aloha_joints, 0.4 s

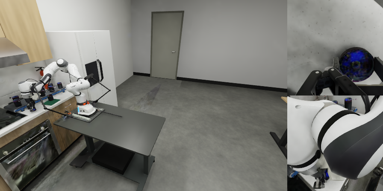R joints 145 -47 -108 -124 -57 125 33, 451 311 207, 0 1 -100, -62 79 1, 60. Camera -1264 1089 1081, 33 -83 -45, -93 -37 0
[2.530, -0.822, -1.881, -2.157, -0.998, 2.184, 0.574, 0.72]

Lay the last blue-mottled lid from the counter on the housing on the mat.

[2.105, -0.790, -1.620, -2.188, -0.788, 1.959, 0.437, 0.24]
